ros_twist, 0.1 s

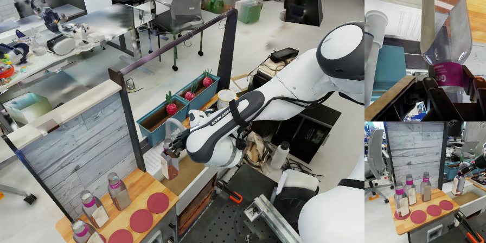R 587 -101 175, 62 28 -73, -32 94 9, 39. Camera 153 295 919, 48 -52 -71, -74 -68 0

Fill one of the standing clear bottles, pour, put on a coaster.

twist: {linear: {x: -0.013, y: -0.038, z: -0.102}, angular: {x: 0.28, y: 0.10, z: -0.19}}
gripper: {position: 0.000}
